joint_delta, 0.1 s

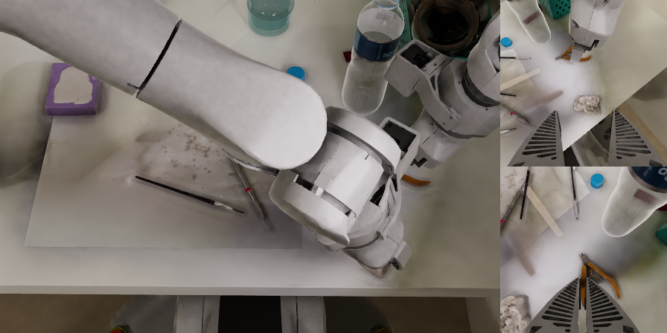R joints 6 -59 -106 -103 87 -60 0, 516 -205 19, 18 19 -97, 70 -71 -1, 8. L joints -21 10 118 -120 -152 5 56, 375 -136 77, 31 -22 -93, -58 -81 0, 93. Camera 12 -2 792, 55 1 -84, 1 -100 0

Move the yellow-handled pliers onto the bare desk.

R500500500500500500500492 L500499502502501501499499
